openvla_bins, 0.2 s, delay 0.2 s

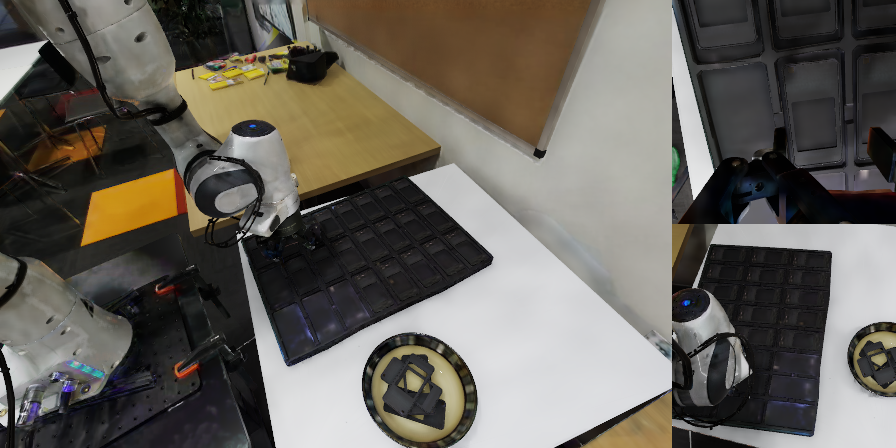R -95 82 775, 11 70 71, 94 -31 16, 63. Camera 696, -10 -69 -71

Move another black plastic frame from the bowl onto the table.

149 135 118 132 145 143 184
